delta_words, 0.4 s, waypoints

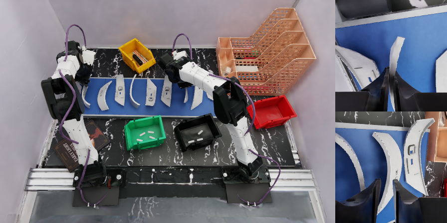R 123 845 626, 43 71 56, 85 -52 1, 16. L -396 876 644, -9 93 36, 98 15 -16, 3. Camera 946, 1 87 49, 100 -1 0

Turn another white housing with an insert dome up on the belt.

R right 13 up 37 near 46 tipaway 2 cw 11 tipleft 5 open 1 L up 64 near 2 tipnear 1 cw 1 tipleft 4 close 3
